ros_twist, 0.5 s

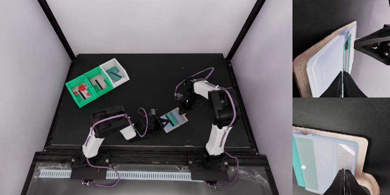R 279 -189 19, -20 30 -93, 53 -77 -36, 0. L 221 -103 22, 46 -80 -38, 20 -33 92, 1. Camera -171 -12 956, 51 3 -86, 2 -100 -2

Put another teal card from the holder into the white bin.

right_twist: {linear: {x: 0.000, y: 0.000, z: 0.000}, angular: {x: 0.00, y: 0.00, z: 0.00}}
right_gripper: {position: 0.000}
left_twist: {linear: {x: -0.019, y: 0.034, z: 0.004}, angular: {x: -0.03, y: -0.02, z: 0.00}}
left_gripper: {position: 0.000}
